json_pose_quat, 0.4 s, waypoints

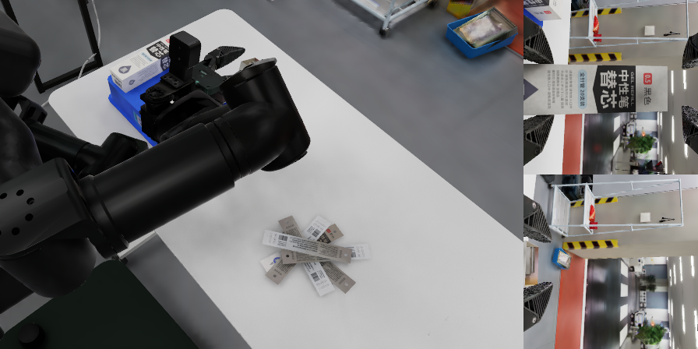R 538 13 306, 98 9 -16, 9 -100 -1, 47. L 496 8 146, 100 2 -10, 2 -100 2, 55. Camera -43 -610 1064, 42 43 -80, 72 -69 1
{"right": {"position": [0.538, 0.013, 0.306], "rotation": [0.036, -0.759, -0.031, -0.649], "gripper": 0.047}, "left": {"position": [0.496, 0.008, 0.146], "rotation": [0.001, -0.740, -0.013, -0.672], "gripper": 0.055}}

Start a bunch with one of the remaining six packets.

{"right": {"position": [0.540, -0.007, 0.324], "rotation": [0.035, -0.760, -0.031, -0.648], "gripper": 0.048}, "left": {"rotation": [0.001, -0.739, -0.014, -0.673], "gripper": 0.048}}
